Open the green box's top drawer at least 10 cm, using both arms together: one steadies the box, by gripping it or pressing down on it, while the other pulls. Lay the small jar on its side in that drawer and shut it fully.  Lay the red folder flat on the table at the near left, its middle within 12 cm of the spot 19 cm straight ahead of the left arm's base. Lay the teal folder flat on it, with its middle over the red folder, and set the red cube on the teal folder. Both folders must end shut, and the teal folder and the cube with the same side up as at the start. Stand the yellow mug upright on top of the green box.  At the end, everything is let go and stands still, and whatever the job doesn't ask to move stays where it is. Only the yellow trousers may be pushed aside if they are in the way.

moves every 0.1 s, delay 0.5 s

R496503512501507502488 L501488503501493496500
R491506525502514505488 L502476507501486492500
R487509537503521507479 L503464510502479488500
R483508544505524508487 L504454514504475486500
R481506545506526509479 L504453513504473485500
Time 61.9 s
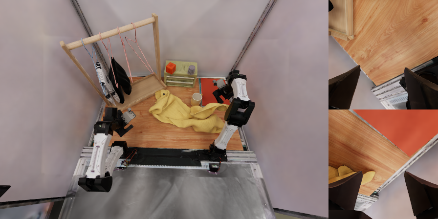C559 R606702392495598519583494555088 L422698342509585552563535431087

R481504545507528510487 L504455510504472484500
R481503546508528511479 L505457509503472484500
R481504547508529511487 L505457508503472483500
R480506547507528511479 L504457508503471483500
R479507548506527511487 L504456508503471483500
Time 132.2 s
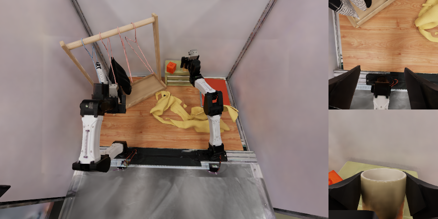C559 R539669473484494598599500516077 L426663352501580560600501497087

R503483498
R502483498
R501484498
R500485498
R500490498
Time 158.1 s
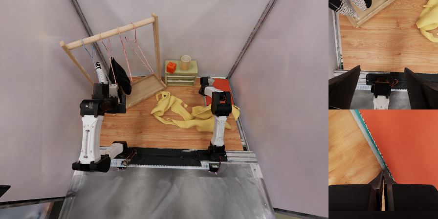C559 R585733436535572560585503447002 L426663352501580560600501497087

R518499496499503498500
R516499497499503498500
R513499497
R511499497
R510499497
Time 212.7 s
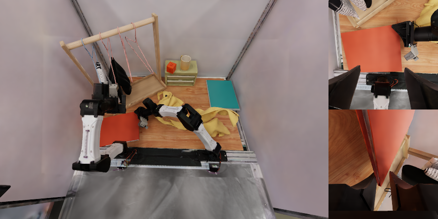C559 R438722377418557496443418499026 L426663352501580560600501497087

R507507497498500497500
R505504498
R503501499
R501498501
R500497501
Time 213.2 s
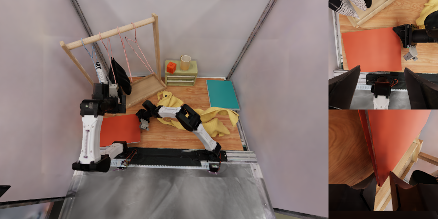C559 R440729375423564496436423499026 L426663352501580560600501497087

R499496502
R499495502
R499495502
R498495501
R498495501
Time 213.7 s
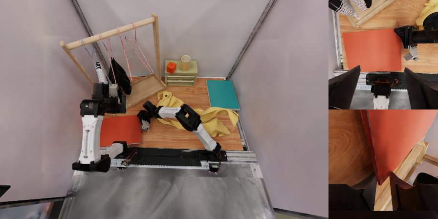C559 R442732374425566494433425500026 L426663352501580560600501497087

R498496501
R498496501
R498496500
R505493501
R513491502
R526477500501503502500
R537461499500507502500
R546444499501512503500
R546430502502515505500
R549433503501518504500
R553444505499520502500
R558457508497522498500
R563466511495524495500
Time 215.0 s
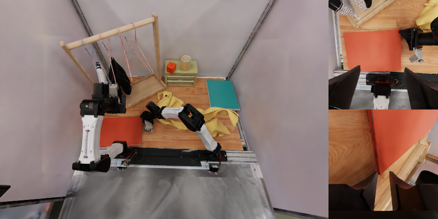C559 R450729371426567495433426501026 L426663352501580560600501497087

R566471515493526492500
R569475517491528491500
R572479520490530489500
R573480521489531488500
R573477523489531488500
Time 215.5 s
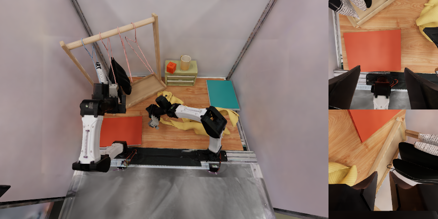C559 R465699371420559511442419507026 L426663352501580560600501497087

R572471523490531490500
R573470522491531490500
R574472519490531490500
R569480515490528491500
R564487512490525491500
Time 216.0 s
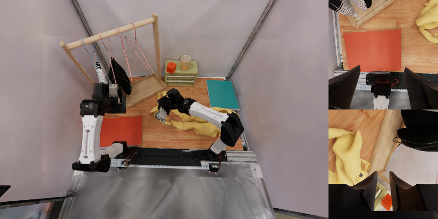C559 R487682377428562530444422527026 L426663352501580560600501497087

R559492508490523492500
R543498504492517493500
R542497504493517494500
R545498505493518495500
R552493509493521495500
